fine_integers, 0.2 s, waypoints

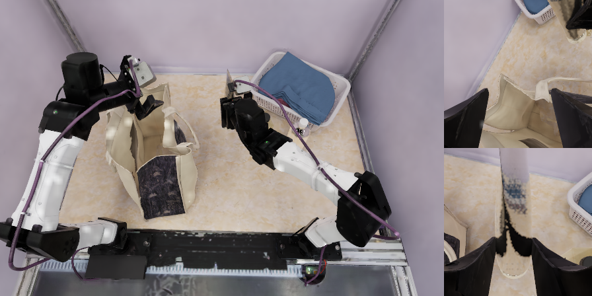R 374 -46 261, 91 33 -26, 33 -94 -5, 43. L 331 159 394, 63 -70 -35, -77 -49 -40, 76. Camera -159 -41 965, 48 2 -88, 2 -100 -1
37359,-4597,26089,-23000,-3449,-17395,4318,33129,15904,39362,19350,-14388,16404,7618

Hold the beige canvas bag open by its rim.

39007,-6585,23682,-22688,-2443,-19665,56,31876,18037,39493,21123,-12521,15971,7508
